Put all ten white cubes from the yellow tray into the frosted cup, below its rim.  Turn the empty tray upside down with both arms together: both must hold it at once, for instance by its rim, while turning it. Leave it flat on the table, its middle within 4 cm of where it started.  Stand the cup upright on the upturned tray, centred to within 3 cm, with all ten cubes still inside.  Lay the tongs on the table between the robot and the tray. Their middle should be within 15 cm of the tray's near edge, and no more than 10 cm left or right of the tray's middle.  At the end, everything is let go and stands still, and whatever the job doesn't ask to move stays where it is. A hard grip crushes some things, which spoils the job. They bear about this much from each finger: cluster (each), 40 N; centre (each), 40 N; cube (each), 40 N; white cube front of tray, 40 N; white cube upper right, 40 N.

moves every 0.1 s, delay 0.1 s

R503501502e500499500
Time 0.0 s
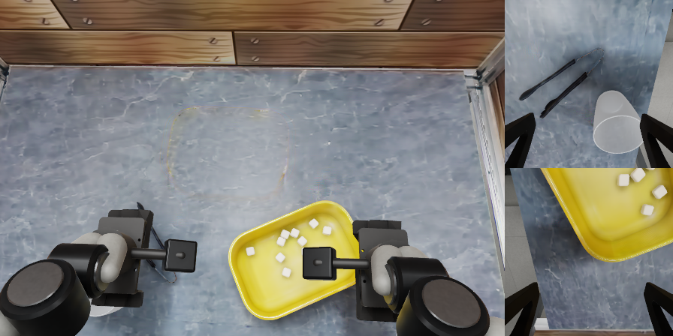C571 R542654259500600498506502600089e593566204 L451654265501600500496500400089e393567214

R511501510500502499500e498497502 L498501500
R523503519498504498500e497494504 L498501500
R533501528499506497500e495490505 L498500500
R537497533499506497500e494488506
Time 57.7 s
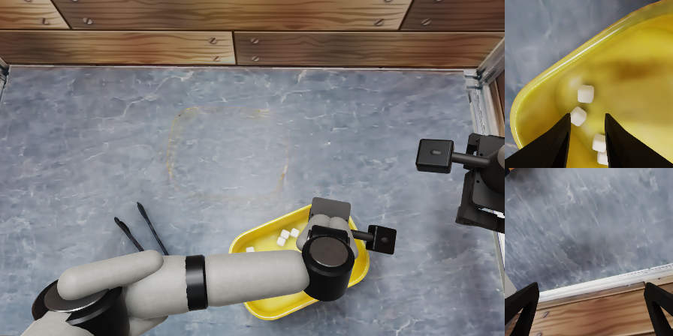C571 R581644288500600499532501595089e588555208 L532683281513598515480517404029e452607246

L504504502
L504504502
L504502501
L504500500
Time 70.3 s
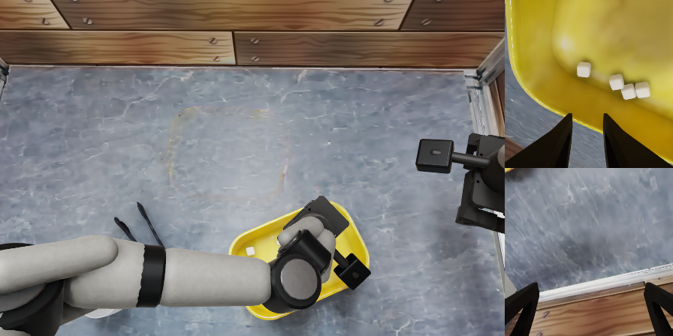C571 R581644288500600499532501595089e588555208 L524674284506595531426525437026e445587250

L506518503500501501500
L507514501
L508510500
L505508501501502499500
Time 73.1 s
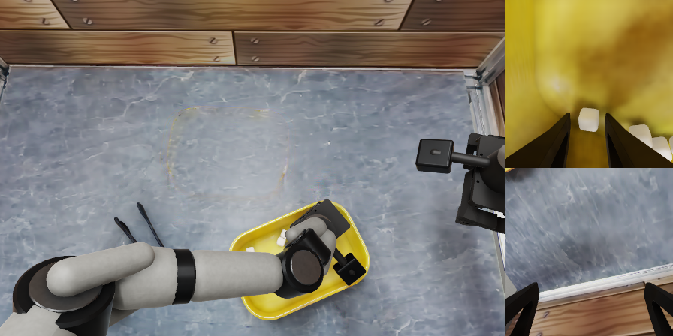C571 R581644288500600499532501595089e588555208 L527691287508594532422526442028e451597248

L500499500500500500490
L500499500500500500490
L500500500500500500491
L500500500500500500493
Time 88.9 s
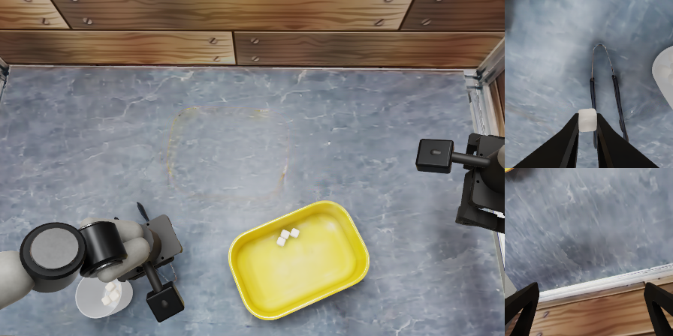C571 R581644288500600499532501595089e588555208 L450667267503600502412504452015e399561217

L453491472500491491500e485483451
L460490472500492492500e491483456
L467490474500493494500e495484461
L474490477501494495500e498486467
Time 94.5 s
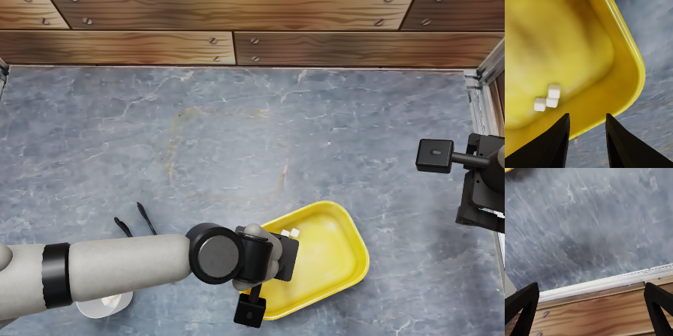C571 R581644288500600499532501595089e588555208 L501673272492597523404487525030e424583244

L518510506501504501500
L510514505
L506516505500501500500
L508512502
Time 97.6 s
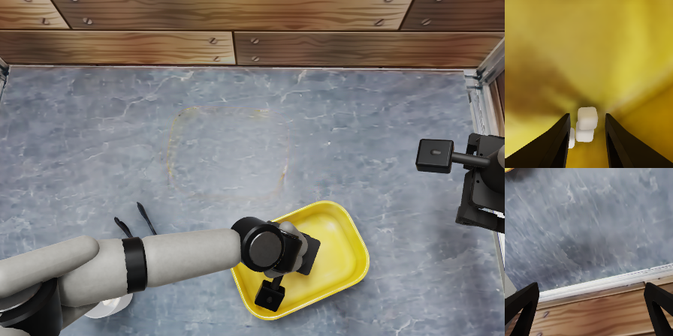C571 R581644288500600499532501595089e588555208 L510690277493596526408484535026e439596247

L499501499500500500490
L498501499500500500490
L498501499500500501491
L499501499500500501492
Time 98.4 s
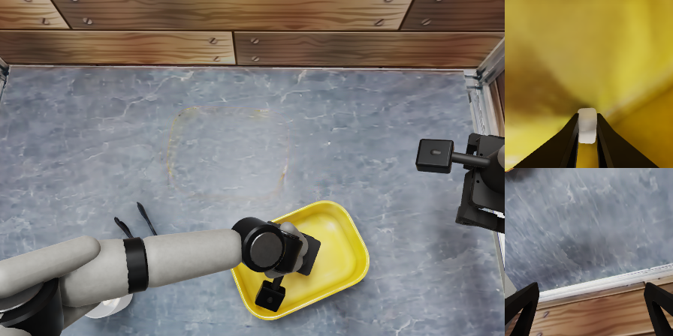C571 R581644288500600499532501595089e588555208 L510691277493596526408484535015e439595247

L500476496
L501458498
L500447502
L501447504
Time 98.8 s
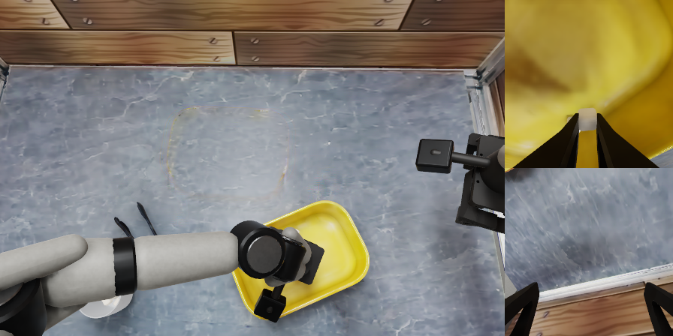C571 R581644288500600499532501595089e588555208 L510678272493597524409484537015e436589248

L500452506
L498472506
L499487506
L500497503
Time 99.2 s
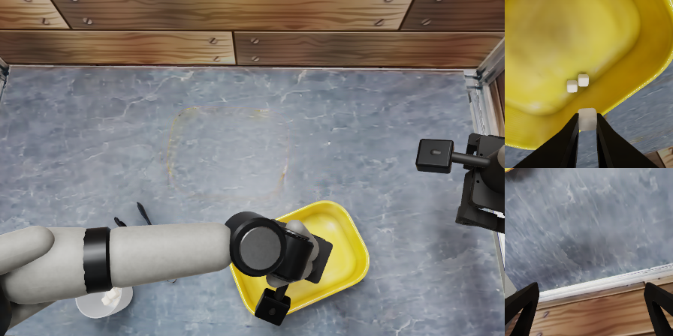C571 R581644288500600499532501595089e588555208 L511667273493596525408484537014e433582248

L499497503
L500497503
L500497503
L500497503
L500498503
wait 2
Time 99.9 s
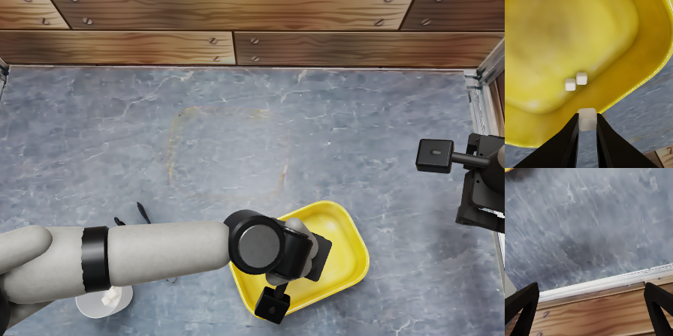C571 R581644288500600499532501595089e588555208 L511666274493596525408484536014e432582248

hold
L497500500e499499499
L487503500499497500500e492497497
L472506500498494500500e483494493
L458508499497490500500e474490488
L445511495496488500500e468486482
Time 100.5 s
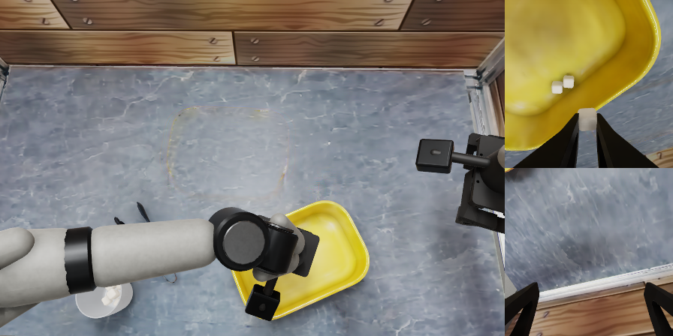C571 R581644288500600499532501595089e588555208 L501668275491597523406484529014e426579245

L437509493496485499500e463482476
L431506490497482498500e460479470
L428503487498480498500e460476464
L427500482498479497500e462474458
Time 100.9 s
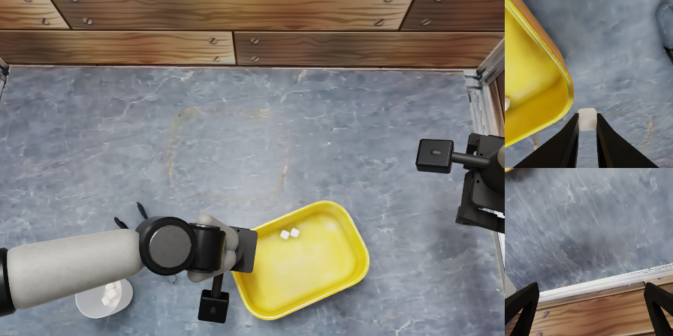C571 R581644288500600499532501595089e588555208 L479670273489598517401487510014e413573236

L430496479499478496500e465472453
L434492477500476495500e470472449
L441489476501476494500e476473447
L448487476503477494500e482474446
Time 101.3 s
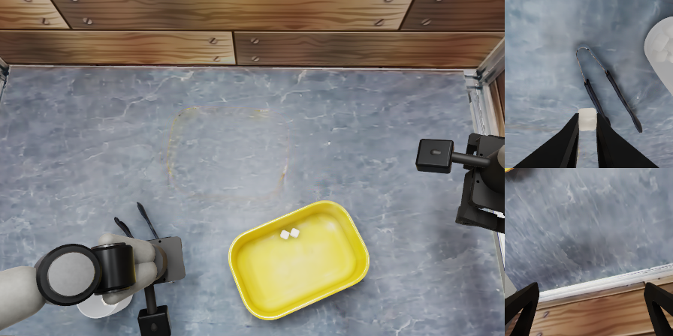C571 R581644288500600499532501595089e588555208 L449668264491599511403494475014e399562217

L455486476504478495500e487476448
L463486478504479495500e492480451
L470486482505482495500e496483457
L477488485504485495500e500486464
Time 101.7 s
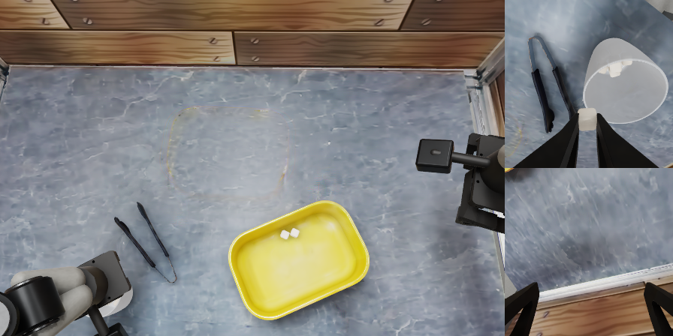C571 R581644288500600499532501595089e588555208 L433662257494599514414503449014e394554199

L485492488503489496500e501490473
L492494494503493498500e501495484
L498498496501497499500e501498493
L501500498
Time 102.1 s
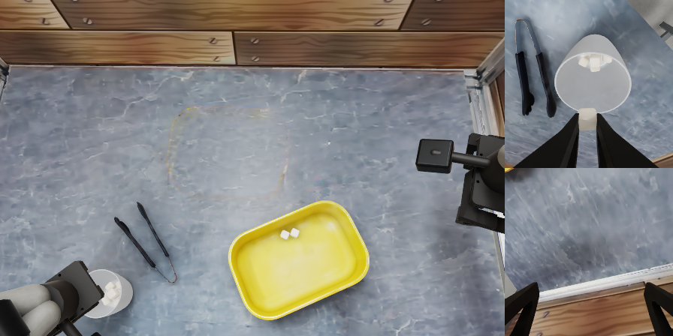C571 R581644288500600499532501595089e588555208 L429660254496599516420506440014e393551191

hold
L502501499
L501501499
hold
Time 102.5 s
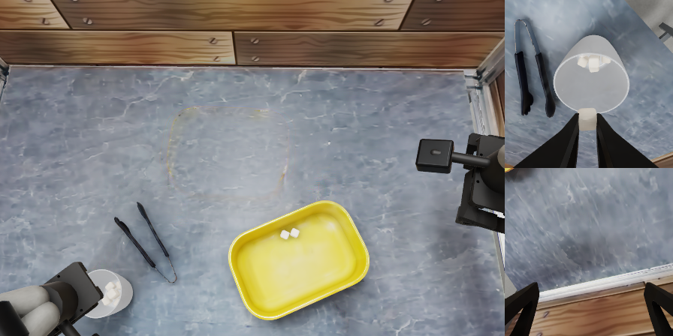C571 R581644288500600499532501595089e588555208 L429660253496599516420506440014e393551190

hold
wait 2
L500512501
L499523503
L500533501
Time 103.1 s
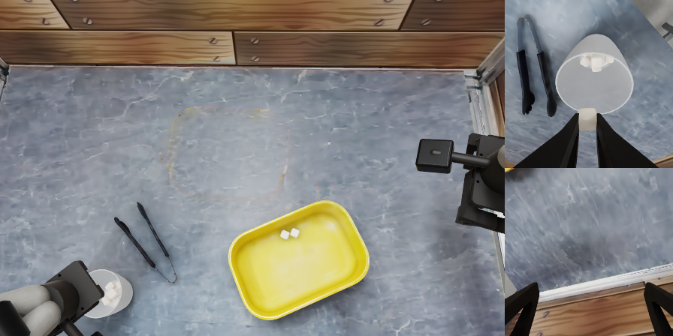C571 R581644288500600499532501595089e588555208 L429662254496598517421508439014e393552192

L501535501
L501532502
L501527502
L501517502
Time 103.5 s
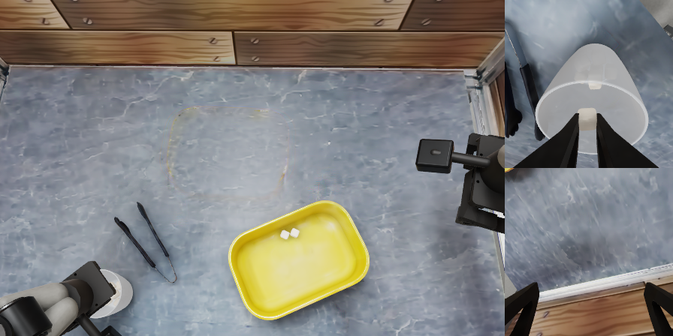C571 R581644288500600499532501595089e588555208 L428676255496599516421507439014e393558201

L501508502
L501502503501501500514
L500501504501501500508
L499501503
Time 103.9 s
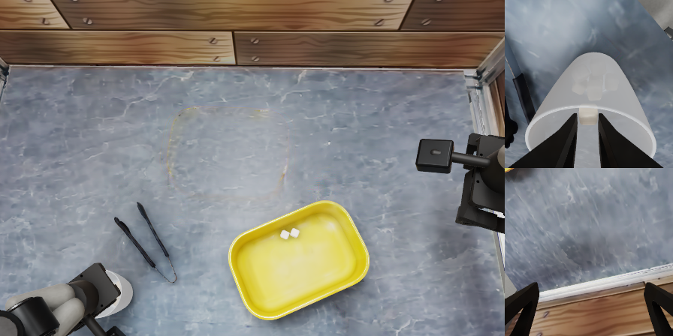C571 R581644288500600499532501595089e588555208 L429678255497599516421507439020e393560203

L500500503
L500500503
L500500502
L501488499
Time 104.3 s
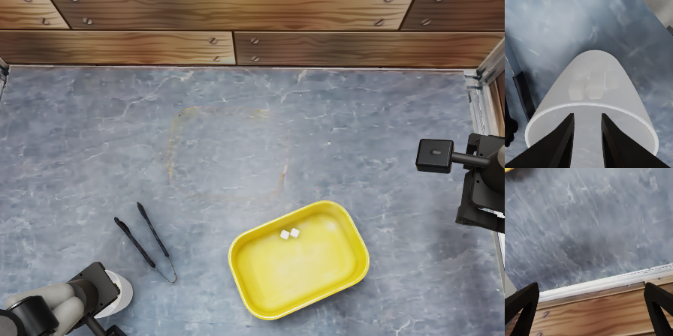C571 R581644288500600499532501595089e588555208 L428678255497599516421507440023e393559202

L501476496501499500500
L511460497502494500500
L518452497502490500500
L529467502502491500500
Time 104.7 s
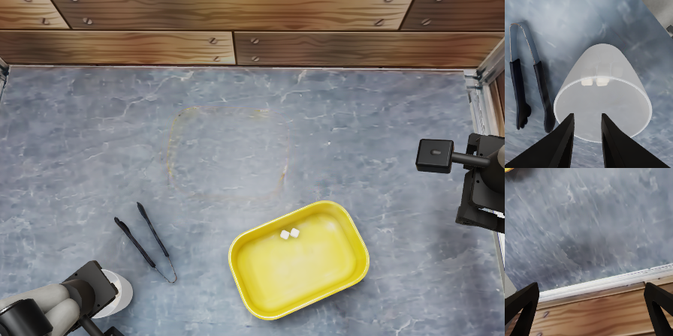C571 R581644288500600499532501595089e588555208 L433667255497598518423510437023e393556198

L529485507502492501500
L534496506500494500500
L528498501499497498500
L527502504500497499505
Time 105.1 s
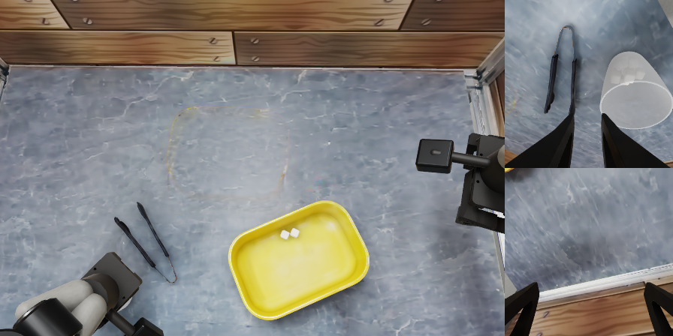C571 R581644288500600499532501595089e588555208 L446660257496598521430512430023e394556202

L529505508501494500505e508511535
L539507509501495499500e512516544
L529504505500497499500
L526505507500496499500
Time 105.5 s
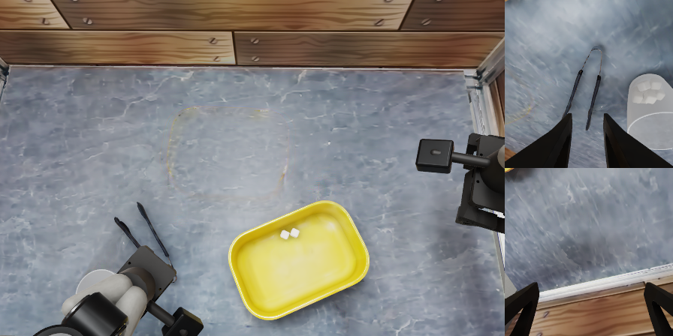C571 R581644288500600499532501595089e588555208 L456661260495597523435514425026e397561213

L528506508500494500500
L538507508500495499500
L528506503500497499500
L526507505500496500500e519515527
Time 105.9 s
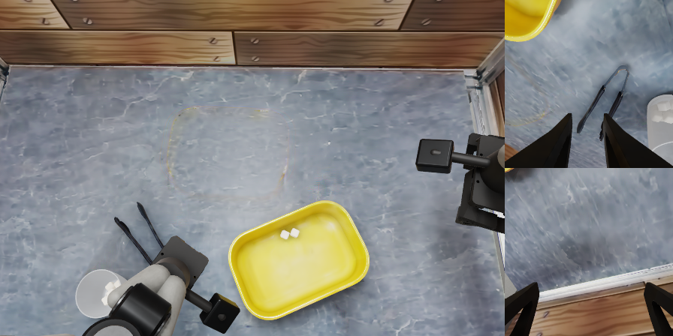C571 R581644288500600499532501595089e588555208 L468663264494597525441517421026e403568225

L528507508500494500500e524518530
L539506509501495499500
L529504505500497499500
L526507503499497500500
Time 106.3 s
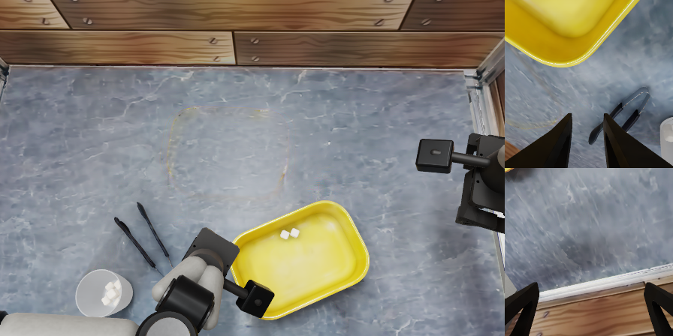C571 R581644288500600499532501595089e588555208 L479664268493596527448520417026e412576235

L528507507500494500500
L538506509501494499500
L529505503499497499500
L526506503499497499500
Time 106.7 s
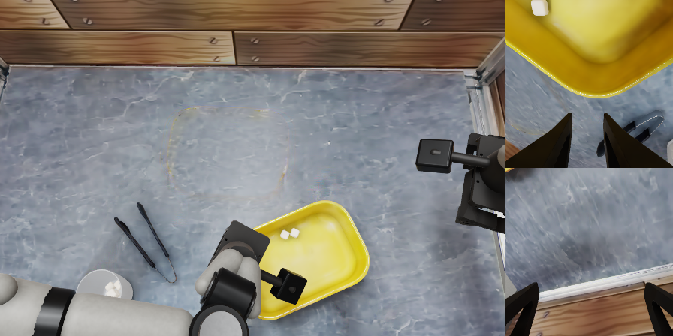C571 R581644288500600499532501595089e588555208 L492667271492595529454522414026e425584243

L528507507500494500500
L537507509500494499500
L530504503500497499500
L526507504500496499500
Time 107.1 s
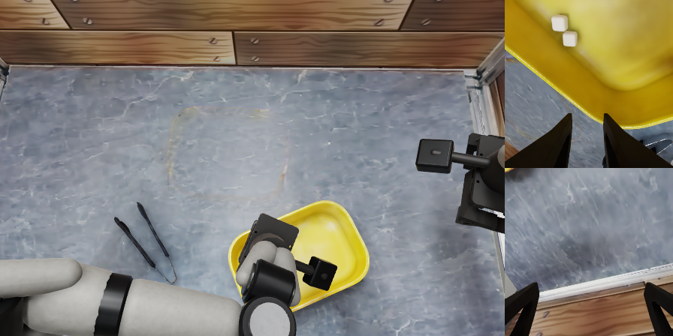C571 R581644288500600499532501595089e588555208 L503669275490595530460524412026e436590247

L527512507500494500500
L532513508500494499500
L528508503500496499500
L516512502
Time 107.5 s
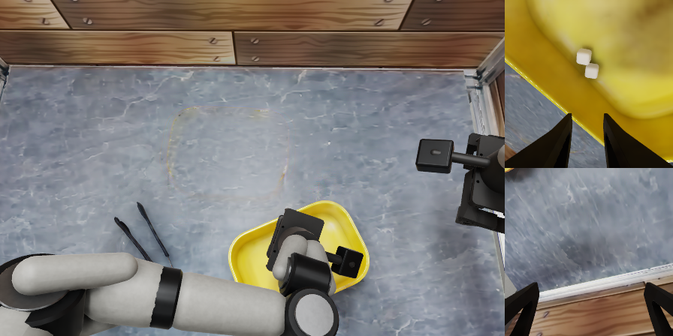C571 R581644288500600499532501595089e588555208 L513673278488594531467525409026e447596248

L508516503
L506517503
L506513503500499499500
L507509502
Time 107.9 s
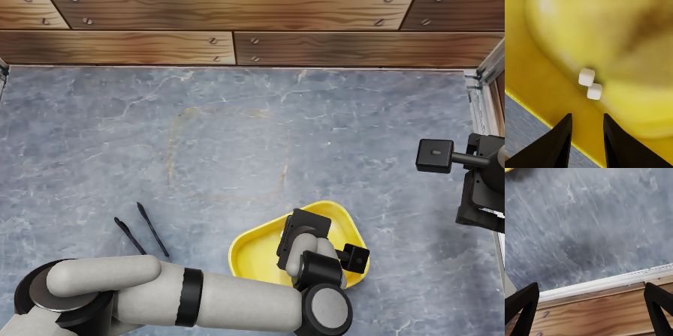C571 R581644288500600499532501595089e588555208 L515679279487595530469525408026e451600247

L505508502
L504507502
L503505502
L504505501
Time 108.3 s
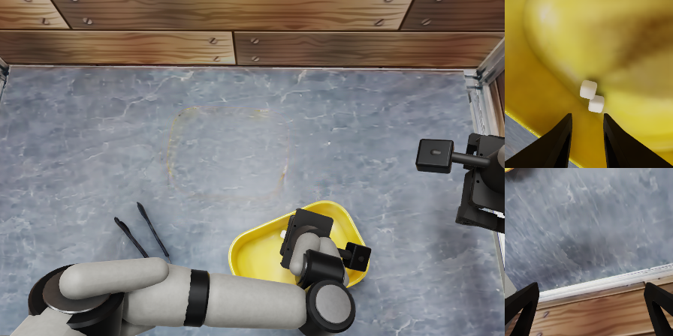C571 R581644288500600499532501595089e588555208 L516682280487595530470525408026e453603247

L504505502
L504505502
L502503501
L502501501
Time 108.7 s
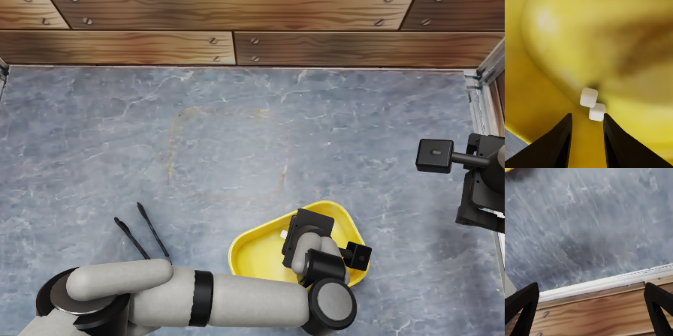C571 R581644288500600499532501595089e588555208 L517684280487595530470525408026e454604246

hold
hold
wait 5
L501502501497505501500
L502505502493510502500
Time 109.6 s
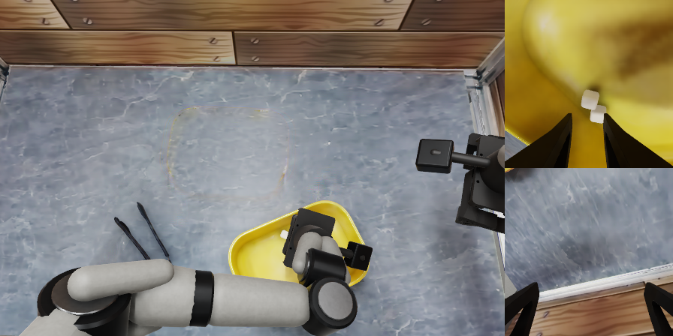C571 R581644288500600499532501595089e588555208 L518684280488595530468525409026e454604246

L498508503493508503500
L495510503496504502500
L496513500497501501500
L497515499
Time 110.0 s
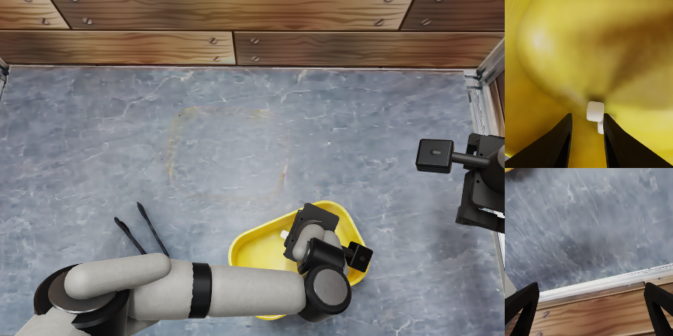C571 R581644288500600499532501595089e588555208 L519687282489596525458518411026e454603247

L496512499
L500505499
L501501500500500500495
L500501500500500500495
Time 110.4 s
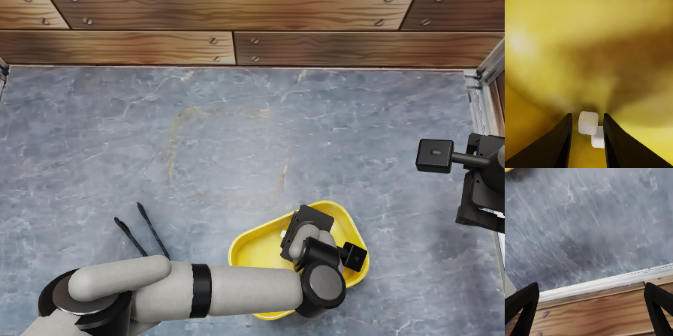C571 R581644288500600499532501595089e588555208 L518691282488596524459517410025e454604246

L500501500500500500490
L500500500500500500490
L499500500500500500490
L500500500500500500493
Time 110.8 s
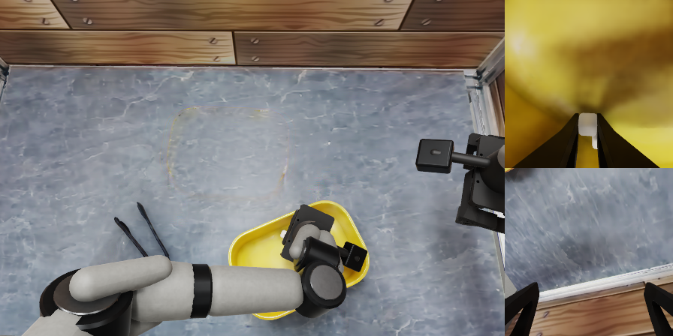C571 R581644288500600499532501595089e588555208 L518691282488596523459517410015e454605246

L499500500500500500495
L500500500500500500495
L500485498500500500505
L501471496
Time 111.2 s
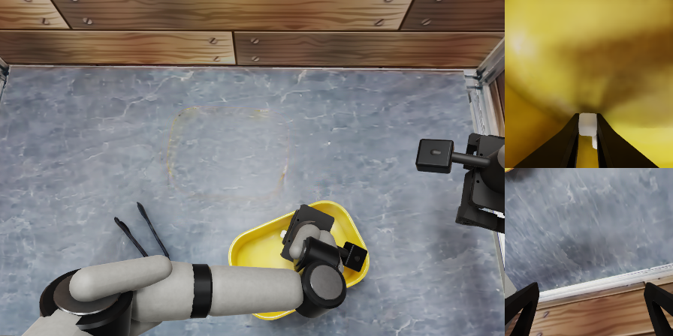C571 R581644288500600499532501595089e588555208 L518690281489597524458517411014e454602247

L501453495
L500445494
L497446497
L496451500
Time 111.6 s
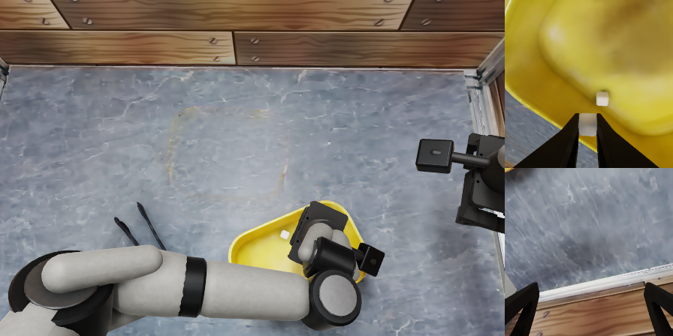C571 R581644288500600499532501595089e588555208 L521672279490597524458518411014e452594249

L495473501
L495491501
L495502498
L495503497
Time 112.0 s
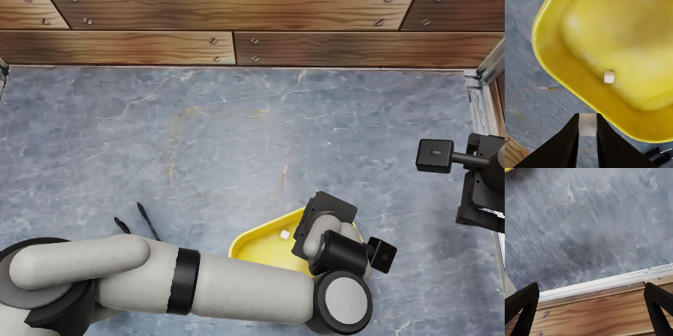C571 R581644288500600499532501595089e588555208 L521661280490596525457519412014e451585251

L495503497
L496502498
L497501499
hold
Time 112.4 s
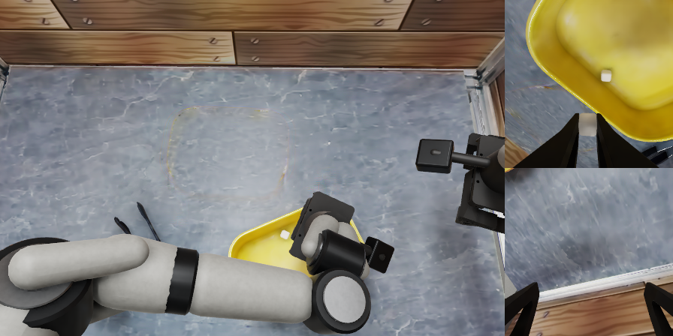C571 R581644288500600499532501595089e588555208 L520662279489596524458517411014e451585251

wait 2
L497502500e498499500
L487504502500501502500e492498499
L474506507500502503500e483496498
L462508510499503504500e473493496
